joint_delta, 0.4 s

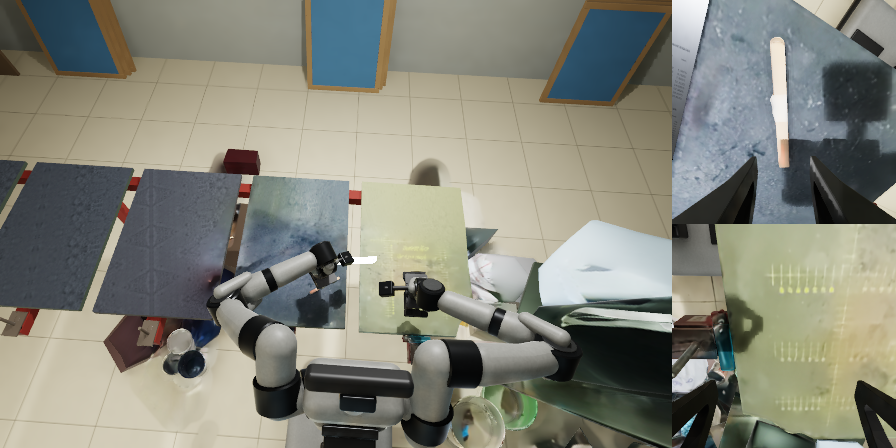R joints -54 74 -74 -142 -7 57 -57, 304 -183 136, 2 1 -100, 100 0 2, 89. L joints -39 36 -55 -113 32 89 -16, 380 98 63, 1 0 -100, -86 -51 -1, 33. Camera -100 44 1296, 49 1 -87, 5 -100 1

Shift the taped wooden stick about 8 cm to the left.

L491482482552569468569501
